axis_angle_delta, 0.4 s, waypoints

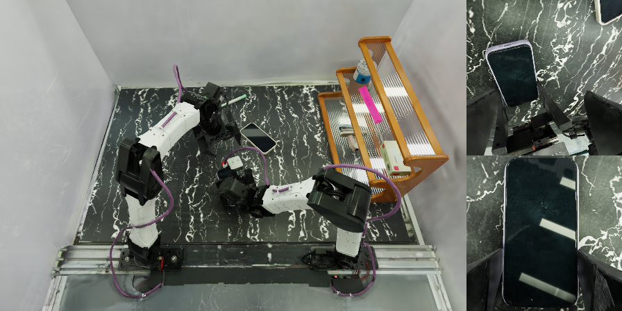R 234 38 22, 71 29 -64, 38 -92 0, 75. L 346 64 132, 16 -28 -95, 31 -90 31, 91. Camera -183 15 958, 51 3 -86, 0 -100 -3

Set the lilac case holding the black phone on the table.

right position: 0.7 0.7 -0.4; rotation: 0.00 -0.61 -0.79 2.6; gripper: 3.4
left position: -3.0 1.6 -7.0; rotation: 0.63 0.78 -0.05 16.8
